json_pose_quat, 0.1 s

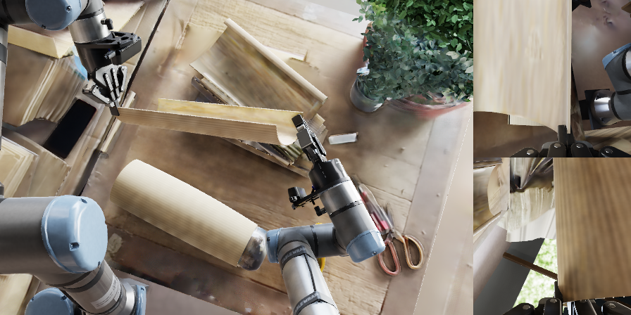R 583 -81 329, 72 69 -7, -22 33 92, 9. L 471 314 334, -58 -33 -75, -81 13 57, 3. Camera 242 -54 1254, 23 8 -97, 33 -94 0
{"right": {"position": [0.583, -0.081, 0.329], "rotation": [0.389, 0.148, 0.715, 0.561], "gripper": 0.009}, "left": {"position": [0.471, 0.314, 0.334], "rotation": [0.342, 0.652, -0.671, -0.089], "gripper": 0.003}}

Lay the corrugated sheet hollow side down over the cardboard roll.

{"right": {"position": [0.582, -0.081, 0.329], "gripper": 0.000}, "left": {"gripper": 0.033}}
